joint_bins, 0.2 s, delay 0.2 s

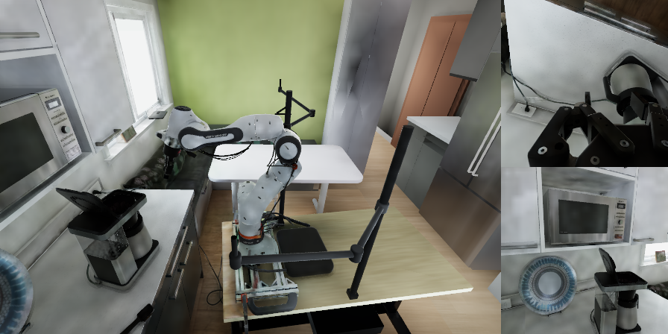R joints -2 -45 -15 -140 -7 118 -26, 393 -134 368, 37 -3 -93, -20 97 -11, 61. Camera 79 891 976, -8 -86 -50, -100 9 0

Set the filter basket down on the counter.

133 133 133 132 133 132 134 149
